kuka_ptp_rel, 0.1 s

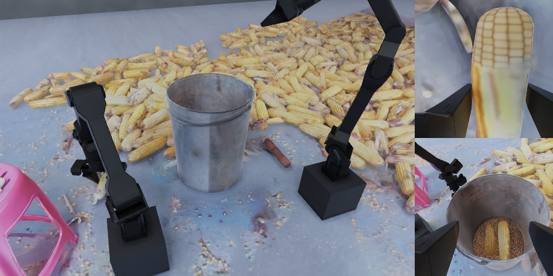R joints 39 81 131 -87 -12 0, 193 -127 580, 47 66 -59, 75 -65 -13, 61. L joints 15 123 60 -23 3 39, 336 414 28, 9 -3 -100, -41 -91 -1, 40. Camera -523 302 761, 78 -27 -57, -34 -94 -1

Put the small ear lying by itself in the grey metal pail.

R: GRIP(62.0)
L: PTP_REL {A1 0.02, A2 -0.89, A3 0.27, A4 -1.17, A5 0.00, A6 0.02}
L: GRIP(0.2)
